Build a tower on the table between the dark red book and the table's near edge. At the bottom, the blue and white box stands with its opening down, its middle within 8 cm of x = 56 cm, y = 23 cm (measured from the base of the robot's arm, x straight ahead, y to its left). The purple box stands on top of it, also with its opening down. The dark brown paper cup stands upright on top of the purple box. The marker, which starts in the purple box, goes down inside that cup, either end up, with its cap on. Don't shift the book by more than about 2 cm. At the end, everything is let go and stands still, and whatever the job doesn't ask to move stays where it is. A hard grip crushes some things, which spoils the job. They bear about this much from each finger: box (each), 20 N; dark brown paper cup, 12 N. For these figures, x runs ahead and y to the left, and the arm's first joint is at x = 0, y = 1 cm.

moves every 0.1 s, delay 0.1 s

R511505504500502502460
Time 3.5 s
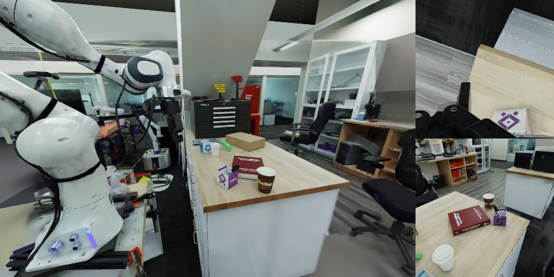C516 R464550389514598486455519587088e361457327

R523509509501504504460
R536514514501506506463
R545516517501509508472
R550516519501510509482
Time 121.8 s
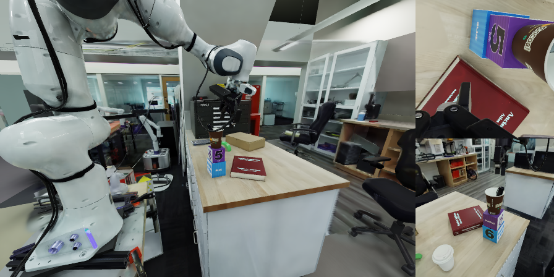C516 R518538424481594527461467586088e426449353

R503492488501498499500
R503492488501498498500
R503493488501497498500
R502493489501497498500
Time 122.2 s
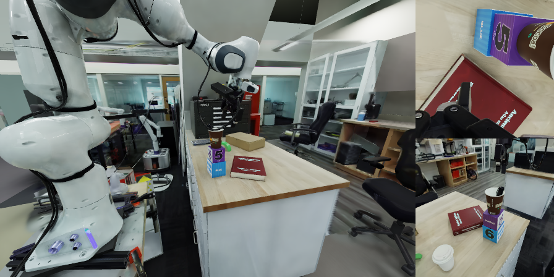C516 R520536422481594527461467586088e426449352

R501494491501497499500
R499495493501497499500
R498496495501497499500
R498497496501497499500
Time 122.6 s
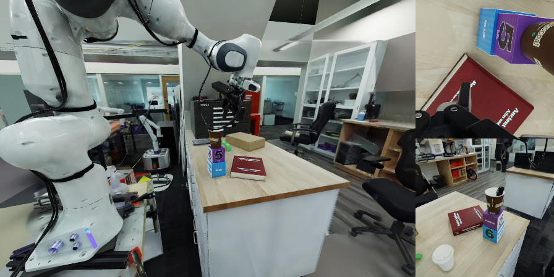C516 R520536420481594527460467586088e426449352

R498497496501497499500
R499497496501498499500
R499497496
R498497498
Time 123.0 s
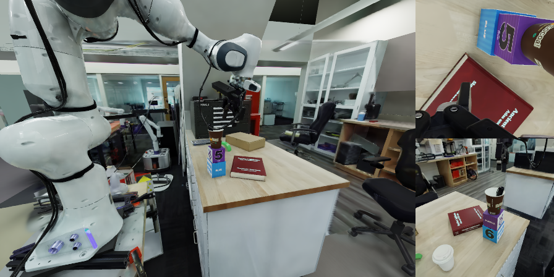C516 R521535419480594527459467585088e426449352

R497498500
R497499501
R497501501
R498502501
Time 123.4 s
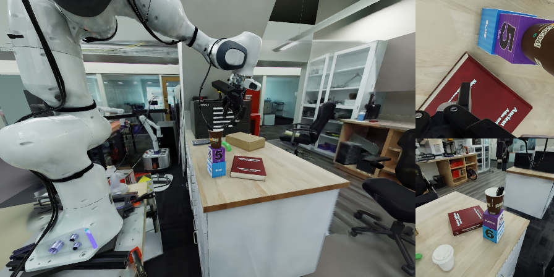C516 R520534419481594527458467585088e425448351

R498502500
R498502500
hold
hold
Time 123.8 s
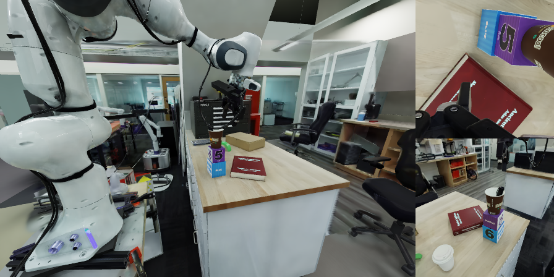C516 R520535419481594527458467585088e425448351

hold
hold
hold
hold
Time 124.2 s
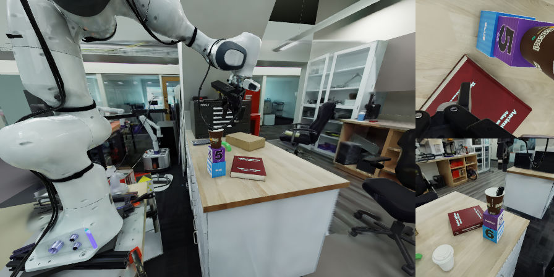C516 R520535419480594527459467585088e425448351

hold
R502501500
R502501500
R502500501
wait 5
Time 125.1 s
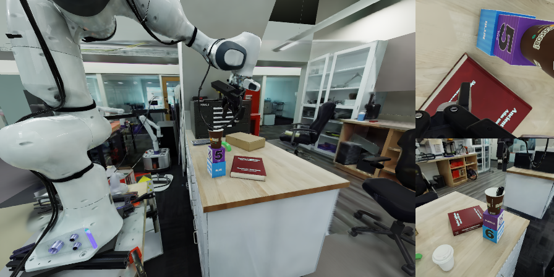C516 R520535419481594528459467585088e425448351

hold
hold
hold
hold
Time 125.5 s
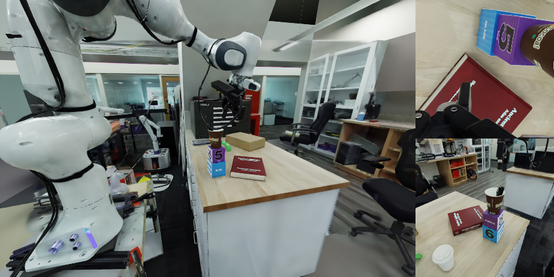C516 R520535419481594528459467585088e425448351

done
